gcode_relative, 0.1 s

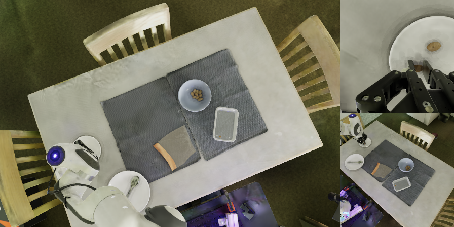R 588 382 22, -1 -2 -100, 100 7 -1, 20. Camera 451 32 1294, 13 -5 -99, -38 -93 0

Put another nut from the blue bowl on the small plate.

G91 G1 X0.0 Y0.0 Z0.0 A0.0 B0.0 C0.0 S0.3
